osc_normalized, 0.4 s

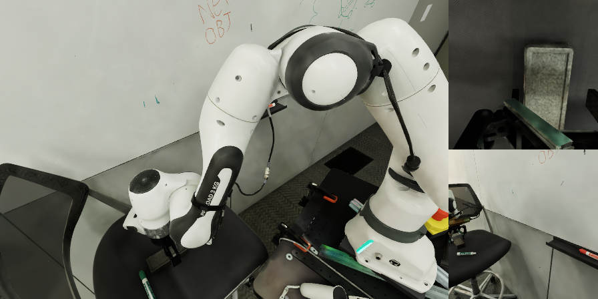R 437 411 -73, -1 1 -100, -98 20 2, 74. Camera 93 528 653, 51 -55 -67, -74 -68 0

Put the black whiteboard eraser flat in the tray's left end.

[0.003, -0.001, 0.004, 0.000, 0.000, 0.000, -0.70]
